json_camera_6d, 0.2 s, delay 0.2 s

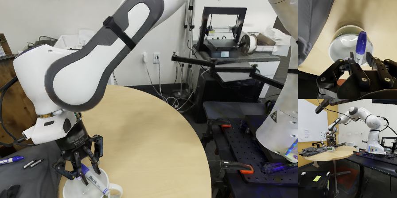R -159 209 513, 25 90 37, 64 -44 63, 37. Camera 568, 0 -82 -57
{"arm": {"position": [-0.159, 0.209, 0.513], "rotation": [-0.724, -0.078, 0.685, 0.643, -0.435, 0.630], "gripper": 0.037}}

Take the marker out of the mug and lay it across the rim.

{"arm": {"position": [-0.158, 0.193, 0.501], "rotation": [-0.719, -0.078, 0.691, 0.649, -0.432, 0.626], "gripper": 0.037}}
